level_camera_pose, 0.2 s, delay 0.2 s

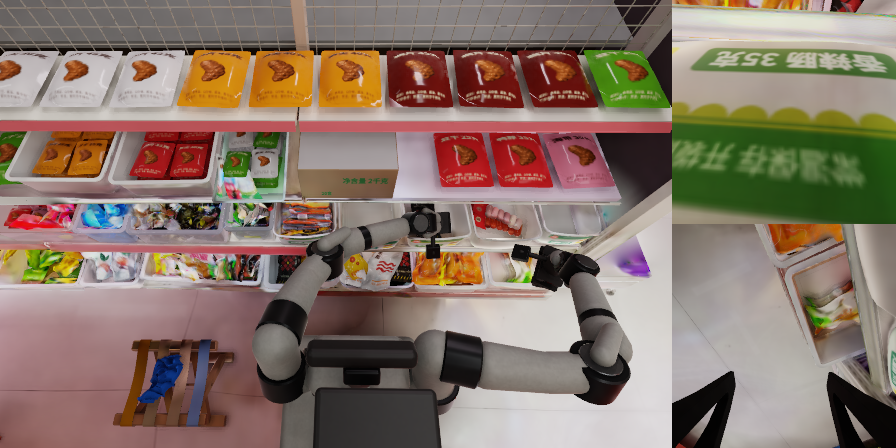R 577 1052 395, 4 99 11, 41 -12 90, 69. L 288 1116 596, 9 89 46, -100 10 0, 79. Camera 1592, -1 88 47, 100 1 0
R644763349504599511541488590069 L572779399509589546400510500079

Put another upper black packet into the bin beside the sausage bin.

R644763349504599511541488590070 L572773400508585553400507503080
